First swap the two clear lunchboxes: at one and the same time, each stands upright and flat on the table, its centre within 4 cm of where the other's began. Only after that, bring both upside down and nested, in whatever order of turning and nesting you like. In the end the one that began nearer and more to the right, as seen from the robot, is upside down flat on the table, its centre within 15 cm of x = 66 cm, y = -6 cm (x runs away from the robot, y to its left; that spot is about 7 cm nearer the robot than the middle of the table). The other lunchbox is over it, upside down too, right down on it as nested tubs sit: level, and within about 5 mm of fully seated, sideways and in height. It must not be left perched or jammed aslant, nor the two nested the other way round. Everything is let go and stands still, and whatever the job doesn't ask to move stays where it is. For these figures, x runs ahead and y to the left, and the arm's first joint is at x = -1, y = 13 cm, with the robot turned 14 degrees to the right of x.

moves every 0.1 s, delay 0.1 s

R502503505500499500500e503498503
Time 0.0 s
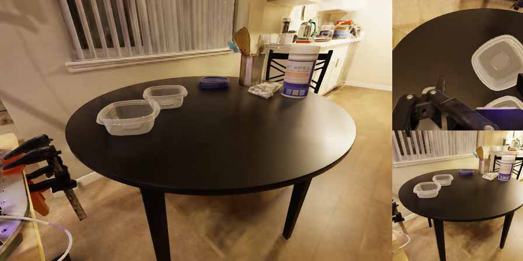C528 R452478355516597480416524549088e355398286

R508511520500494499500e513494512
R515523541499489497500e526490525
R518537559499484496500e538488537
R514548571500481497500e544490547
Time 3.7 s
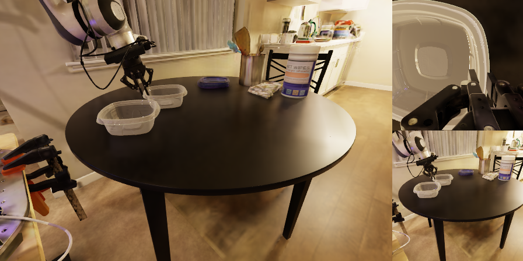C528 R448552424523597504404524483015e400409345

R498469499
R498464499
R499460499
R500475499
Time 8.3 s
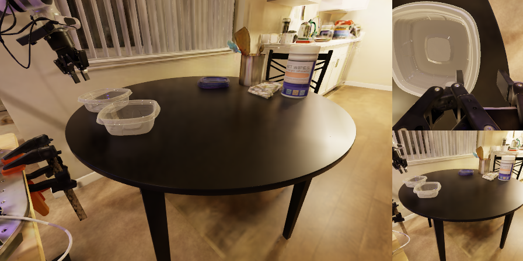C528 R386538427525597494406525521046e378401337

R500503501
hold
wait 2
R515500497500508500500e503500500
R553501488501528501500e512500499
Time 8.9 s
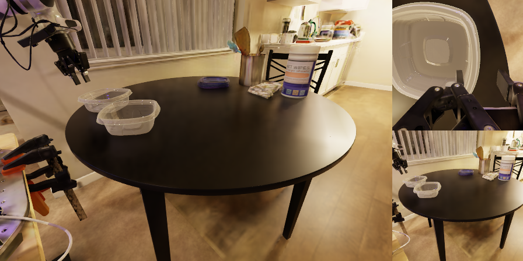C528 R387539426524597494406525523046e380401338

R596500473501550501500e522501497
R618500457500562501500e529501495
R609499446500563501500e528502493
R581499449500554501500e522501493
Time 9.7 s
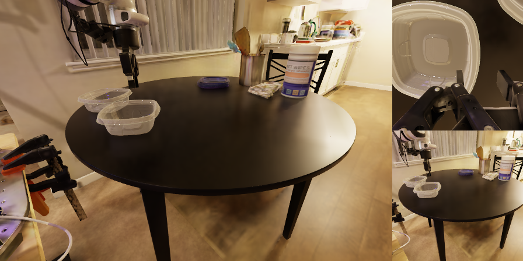C528 R445539399503597477487523596046e393401334

hold
hold
hold
hold
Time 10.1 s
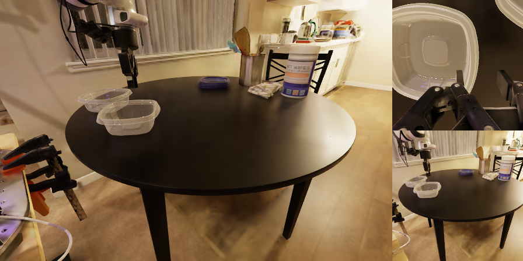C528 R445539399503597477487523596046e393402334

R501511497499502500500
R503522494499503500500
R505527494
R505523495
R502515496
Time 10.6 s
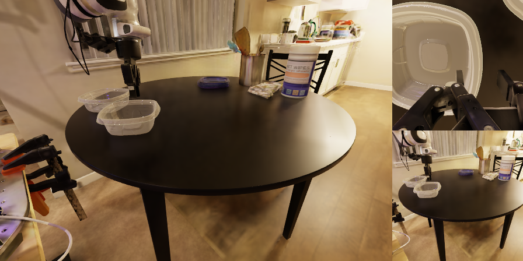C528 R446547397502597476490524596046e396404338

R501512497
R501510497
R501509497
R501507498501501499460
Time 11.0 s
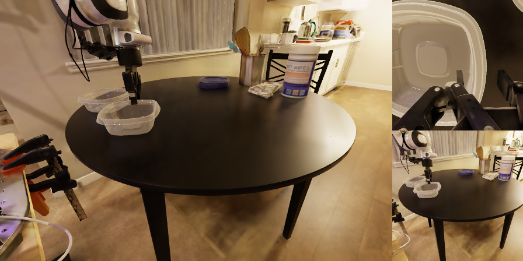C528 R446552396502597476490524596046e398406340

R501506499501501499460
R501503499500500500460
R501501499500500500466
R501500500500500500475
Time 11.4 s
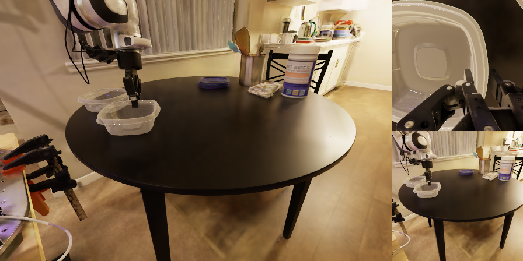C528 R446554396502597476490524597021e399406340

R501500499500500500484
R500492499500500500486
R500484500500500500486
R500472500500500500486
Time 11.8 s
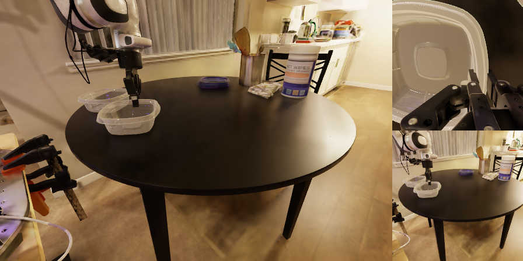C528 R446553396502597476490524597015e398406339

R499468499
R499463499
R499460499
R499475499
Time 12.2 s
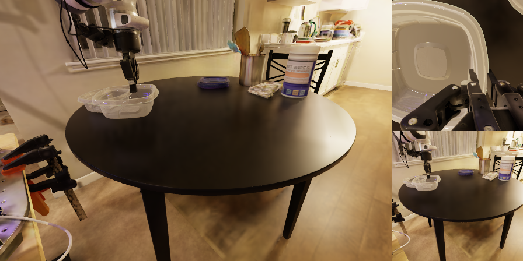C528 R447539396502597476490524597015e394401333

R498493499
R499506500
R500502501
R500498500
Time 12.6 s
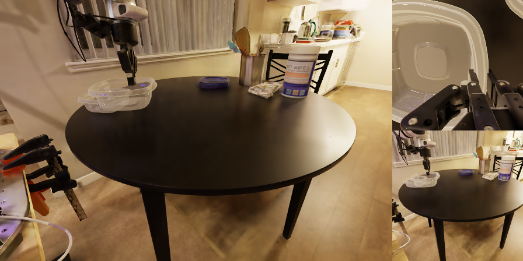C528 R446535395502597476490524597015e392400330

hold
hold
hold
hold
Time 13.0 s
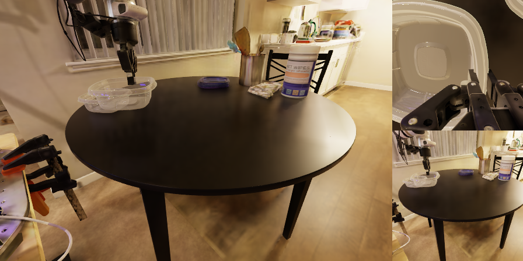C528 R446535395502597476490524597015e392400330

hold
R501500508499492500490
R501500515499484500490
R502501520499481499490
R502501518500482499490
R503500517500482500490
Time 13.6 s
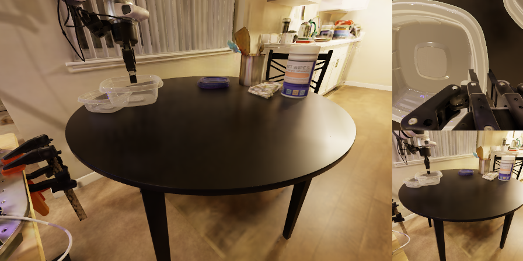C528 R446534401507597477469524592015e392401332

R502500517500481500490
R502501519500481500490
R501502519500482499490
R502501518499482499490
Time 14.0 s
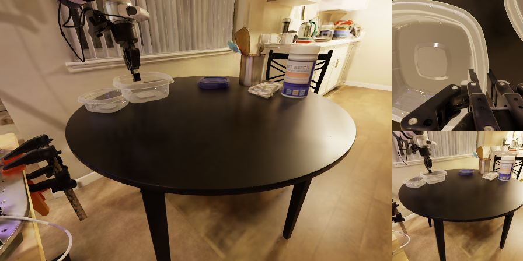C528 R447534409513597480445524580015e392402335

R503501518499481500490
R502502517500482500490
R503503516500482500490
R502505514500481499490
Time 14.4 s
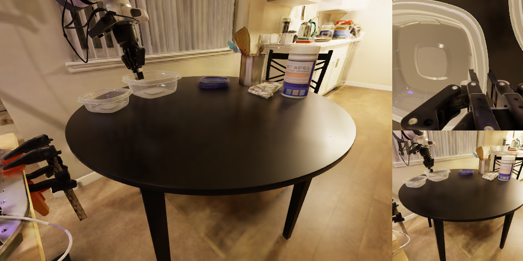C528 R447535416519597484425524561015e393403337

R502505515500481500490
R502506514500482500490
R502506513500482500490
R502508513500482499490
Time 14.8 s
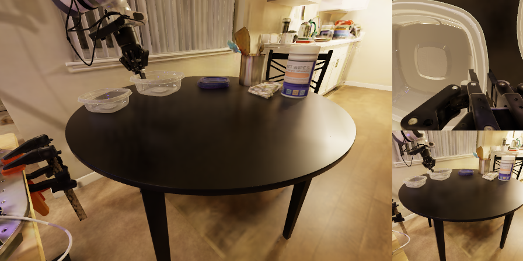C528 R447537422522597490411524538015e395404339

R502510512500483500490
R502518514500491500490
R503524518
R502526516
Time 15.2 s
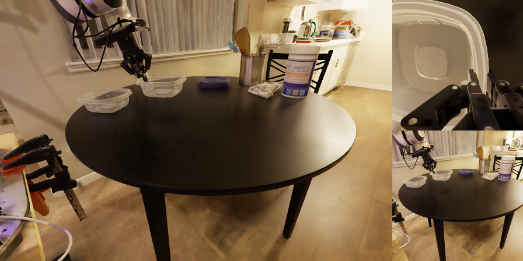C528 R447542427523597495405524521015e397407343

R502523511
R503516504
R502514503
R501511503
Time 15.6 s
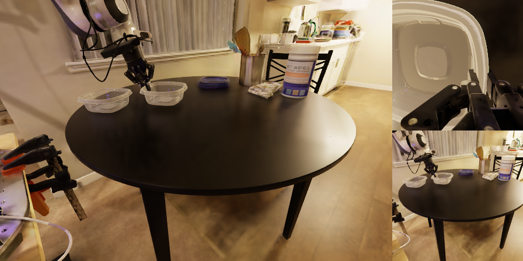C528 R448551431523597495405524522015e400413349

R501508503
R502505502499499499532
R502504501499499499532
R502502500500500499531
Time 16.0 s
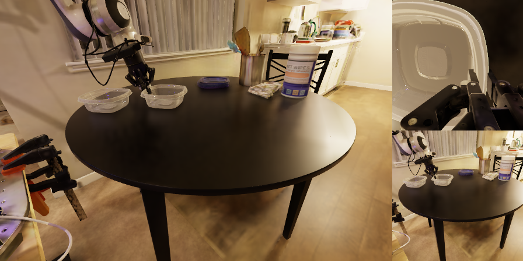C528 R447554432523597494405524521020e401414351

R502501500500500499522
R498489500500500500514
R495478501500500500505
R491463500
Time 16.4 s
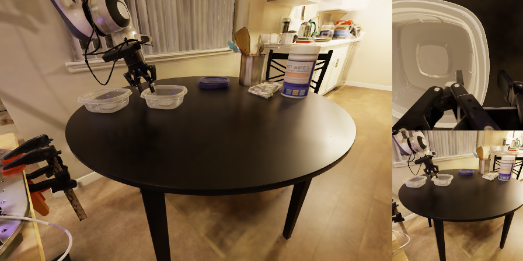C528 R447551432524597495405524521047e400413350

R489459500
R493476499
R498495499
R501508499
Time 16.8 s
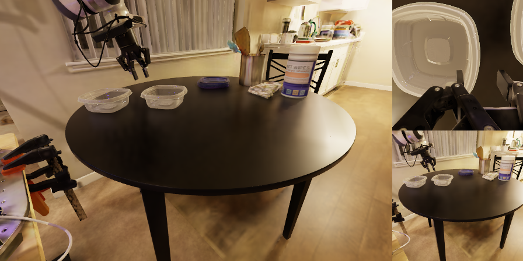C528 R444538433524597495405525521046e396407344

R502503501
R502498501
R501499500
hold
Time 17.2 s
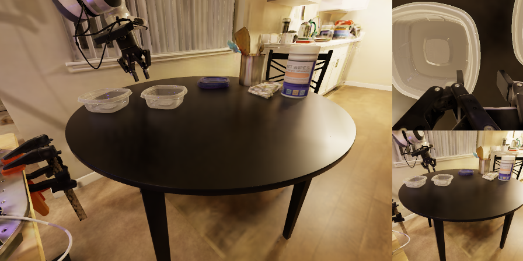C528 R444539433524597495405524521046e396408344

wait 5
R486500502e496499500
R450500504e485494497
R407499502500501502500e472488493
R383496492e464484486
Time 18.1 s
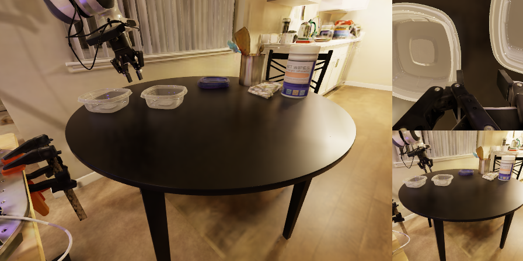C528 R430540435523597495405524521046e393407344

R389496480e465484482
R412498475e473488482
R447500480e484493488
R484499492e495497495
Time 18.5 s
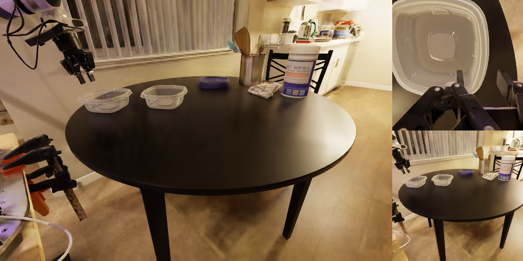C528 R388539428522597495405523521046e380402339

R502500498
R503500500
hold
hold
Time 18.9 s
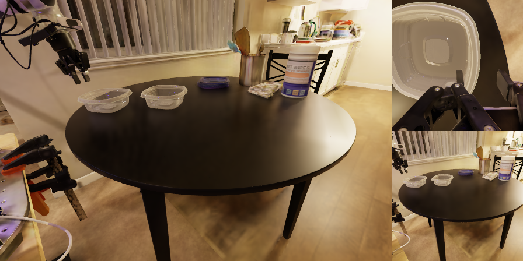C528 R386539427522597495405523522046e379401338

hold
R501512499
R504523498
R507527499
R507522500
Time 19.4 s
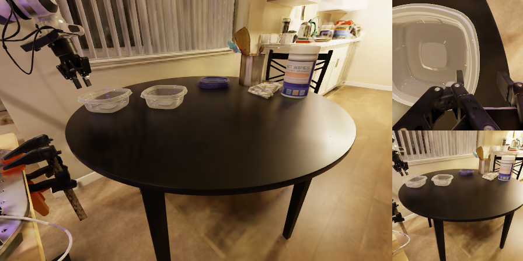C528 R387545426522597494405522522046e380403341

R505514500
R503513500
R503510501
R503508501
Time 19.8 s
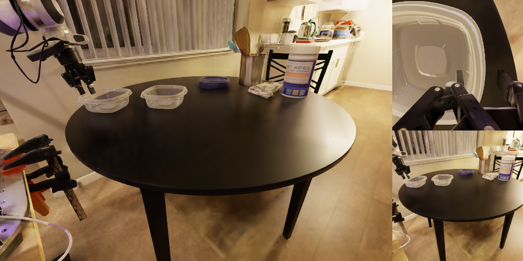C528 R389551426522597494405522522046e382405345

R502506500500500499460
R502506500500500499460
R501503501500500499460
R501501501500500499466
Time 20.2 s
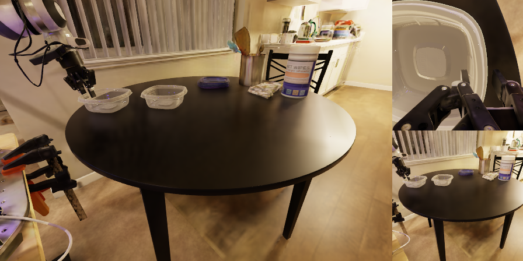C528 R389554426522597494405523522030e382406347

R501500500500500499476
R501500500500500500485
R501492500500500500485
R501484500500500500486
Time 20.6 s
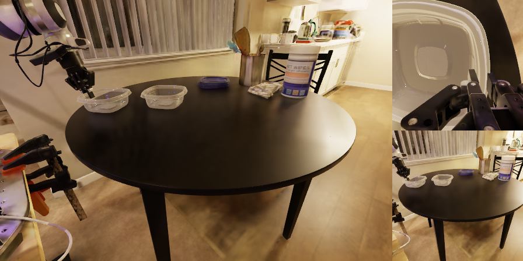C528 R389554426523597494405523522015e382406347

R501473499
R499468498
R500463498500500499490
R500459498
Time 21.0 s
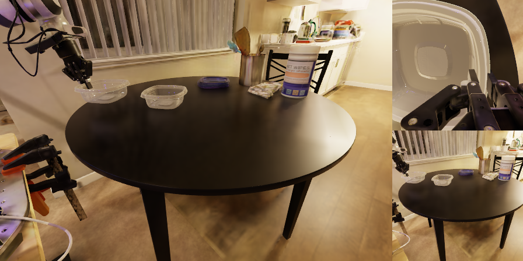C528 R390543427523597495405524522015e380402340

R500475497
R499493497
R500506499
R501502501
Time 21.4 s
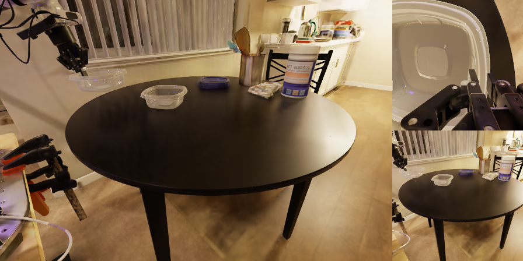C528 R389534426523597494405524522015e378399334

R501498500
hold
hold
hold
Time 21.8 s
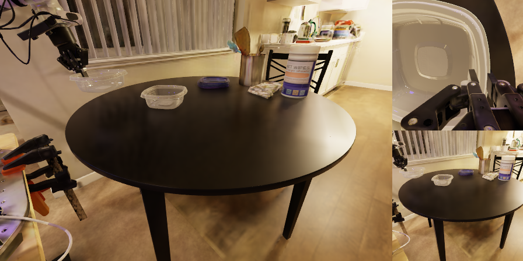C528 R389534426524597494405524522015e378399334

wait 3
R508500491
R516500482
R523500475
R522500475
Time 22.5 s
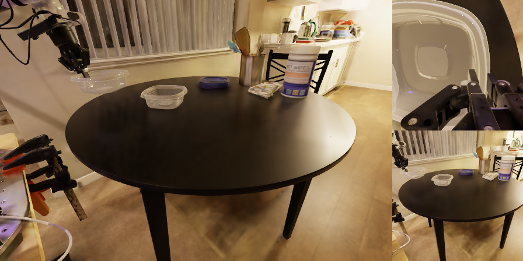C528 R394534421524597494406525522015e378398331

R520500476
R520500476
R521500475
R521500475
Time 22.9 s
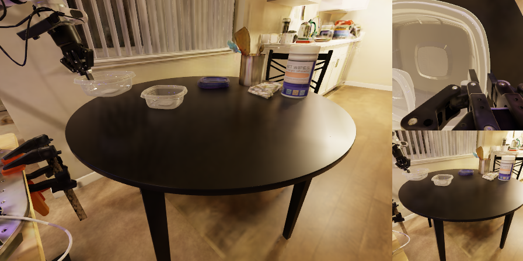C528 R403534410524597494406525522015e377396323

R521500475
R521500476
R521500476
R522500476
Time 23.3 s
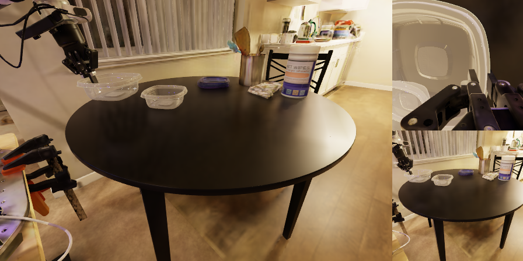C528 R412534400524597494406525522015e376394316

R522502475
R522504476
R520510477
R519514479500499500490
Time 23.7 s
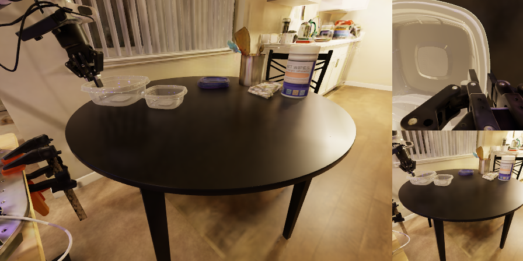C528 R421536389524597494406524522015e376394312

R516521482
R515526486
R510527491
R507524495
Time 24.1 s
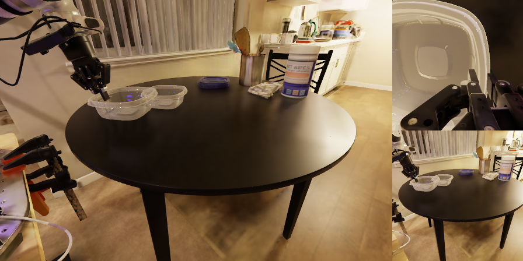C528 R427544382524597494405524521015e381394316

R505517498
R504514499
R503511500
R502509500
